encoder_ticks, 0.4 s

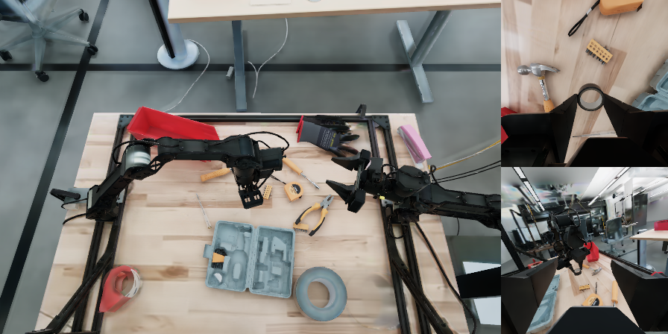R joints -7 2 0 4 11 14, 65 -228 209, 32 95 5, 92 -30 -25, 80. L joints 11 132 112 -70 -1 -8, 78 19 63, 1 0 -100, -95 -31 -1, 42. Camera -309 -19 1014, 43 2 -90, 1 -100 -2
1966,2066,2053,2088,2172,2208,80,2169,3552,3327,1255,2041,1954,42

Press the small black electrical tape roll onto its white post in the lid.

1966,2066,2053,2088,2172,2208,80,2125,3542,3310,1262,2041,1960,29
